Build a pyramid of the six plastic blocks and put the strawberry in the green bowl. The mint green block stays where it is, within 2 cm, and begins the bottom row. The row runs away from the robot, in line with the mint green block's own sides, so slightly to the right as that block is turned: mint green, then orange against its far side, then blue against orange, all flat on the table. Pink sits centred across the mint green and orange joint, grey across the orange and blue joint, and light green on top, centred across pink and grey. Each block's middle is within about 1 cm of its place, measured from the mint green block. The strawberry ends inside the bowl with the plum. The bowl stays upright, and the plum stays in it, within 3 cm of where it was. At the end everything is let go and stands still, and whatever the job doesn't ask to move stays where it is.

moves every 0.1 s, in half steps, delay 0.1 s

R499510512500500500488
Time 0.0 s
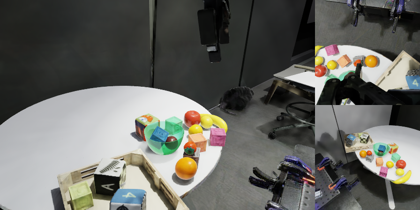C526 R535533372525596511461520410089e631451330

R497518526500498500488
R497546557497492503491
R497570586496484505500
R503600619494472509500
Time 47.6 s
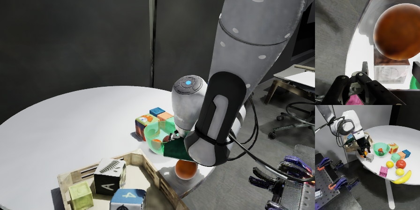C526 R531632414514590540404501529072e559486327

R494508509504492501500
R492502506503492503500
R494498507503492503500
R496498507503492503500
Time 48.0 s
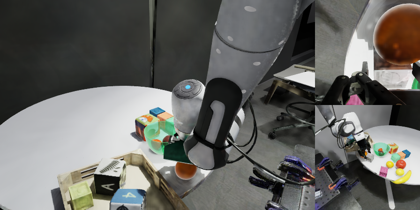C526 R530634415514590541404501529072e557488328

R498498508504492501500
R500500506502494501500
R503500505
R504500501
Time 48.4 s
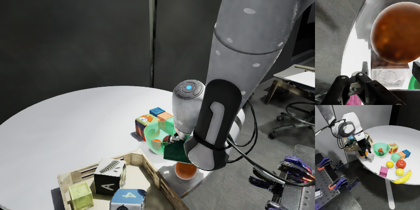C526 R529634416512590542404500527072e557488328

hold
R502498499
R503498497
hold
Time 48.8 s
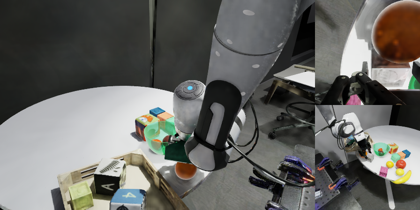C526 R530634416512590543403500526072e557489328

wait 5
R499498498500500500460
R499498498500500500460
R499498498500500500460
R499498498500500500460
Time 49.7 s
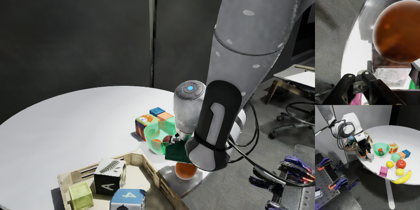C526 R530634416512590543403500526056e557489328

R501498498500500500460
R501500498500500500460
R501500498500500500460
R501500498500500500460
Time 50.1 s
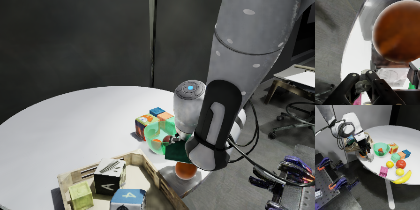C526 R530634416512590542403500526050e557488328

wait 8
R508488502
R514474502
R523438508
R529402516
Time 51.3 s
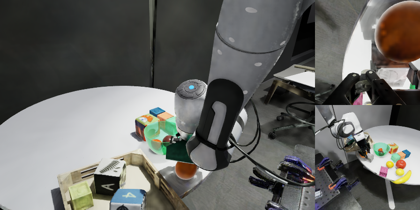C526 R531633416512590543404500526050e558487328

R518370524498490499490
R508354525497480497490
R484374560493464496490
R464398594493450496490
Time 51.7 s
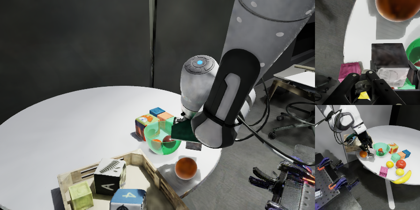C526 R531613422507588546402498518050e567477328

R451438636493442496490
R437458671496436499490
R427474685498434499490
R438482645502450501490
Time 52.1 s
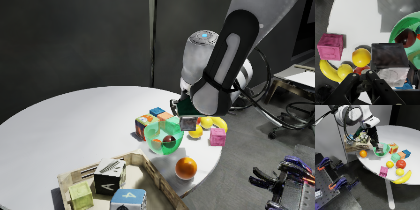C526 R527607437497590543400500493050e572471342

R435486640502450501490
R446494593502462499490
R437502611502454499490
R433506639502446499490
